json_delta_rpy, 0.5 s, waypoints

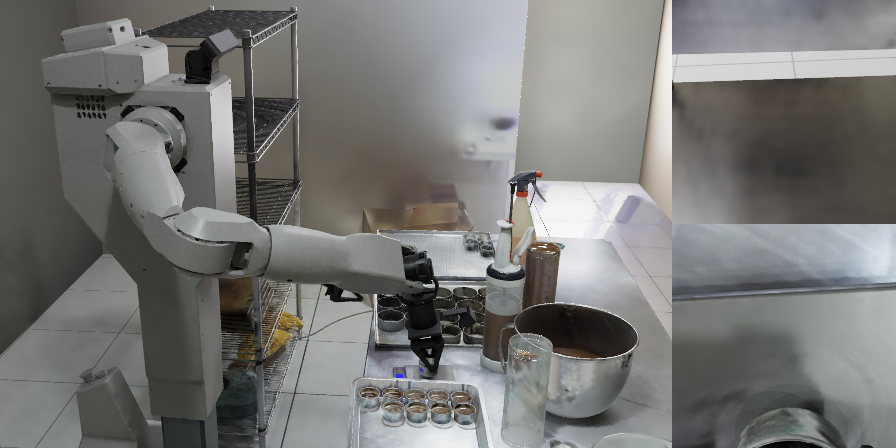R 664 -339 55, 21 2 -98, 7 -100 -1, 40. L 447 237 -69, 93 -2 -38, -1 -100 1, 89. Camera 686 -1768 873, -14 93 -34, 99 15 0

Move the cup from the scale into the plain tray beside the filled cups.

{"right": {"position": {"x": -66.4, "y": -77.3, "z": 42.3}, "rotation": {"roll": 0.0, "pitch": -0.8, "yaw": 0.0}, "grip": 0.00}, "left": {"position": {"x": -0.6, "y": 1.2, "z": 0.0}}}
